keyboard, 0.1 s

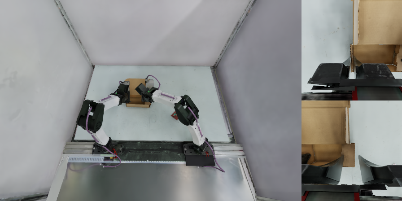R -22 914 546, 3 78 63, 100 -1 -4, 53. L -200 940 554, 2 78 62, 100 0 -4, 8. Camera 985, -1 87 50, 100 1 0

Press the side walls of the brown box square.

R> a1 f4 x1 L> x7
